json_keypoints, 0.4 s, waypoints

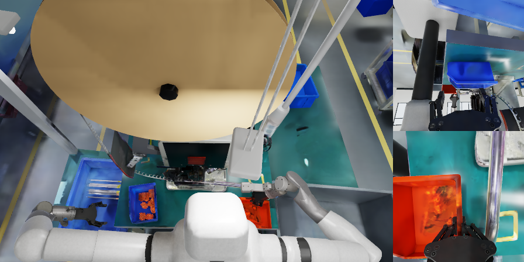R 245 -201 324, -3 39 -92, 100 -2 -4, 7. L 153 485 385, 11 -69 -72, 97 22 -6, 72. Camera -36 45 1550, 47 2 -88, 2 -100 -1
{"right": {"points": [248.7, -248.0, 434.8, 231.5, -200.8, 325.0, 258.7, -201.4, 323.8]}, "left": {"points": [139.6, 567.4, 471.4, 197.5, 495.2, 382.4, 108.3, 474.8, 388.0]}}

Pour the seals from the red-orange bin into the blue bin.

{"right": {"points": [247.6, -248.7, 434.1, 217.8, -200.6, 325.3, 268.6, -201.9, 322.7]}, "left": {"points": [139.5, 567.3, 471.3, 197.9, 495.2, 382.3, 108.0, 474.6, 388.0]}}
